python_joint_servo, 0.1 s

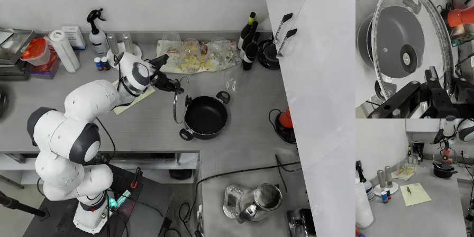R joints 34 -3 -42 -130 -66 132 -149, 555 -211 343, 24 -69 -68, 0 -70 72, 17. Camera -122 -452 1474, 42 16 -89, 35 -94 0
arm.servo_j([0.587, -0.050, -0.738, -2.272, -1.149, 2.311, -2.607])
arm.gripper.move(0.017)

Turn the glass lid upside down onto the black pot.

arm.servo_j([0.581, -0.084, -0.766, -2.198, -0.887, 2.283, -2.698])
arm.gripper.move(0.000)
